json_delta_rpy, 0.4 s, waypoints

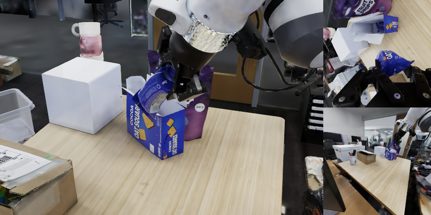R 464 -24 266, 44 -46 -77, -52 57 -64, 51. Camera 318 580 532, 22 -86 -46, -97 -25 0

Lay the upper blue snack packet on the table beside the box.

{"arm": {"position": {"x": -4.2, "y": 101.7, "z": -131.6}, "rotation": {"roll": -7.8, "pitch": -12.1, "yaw": 0.6}, "grip": 0.57}}
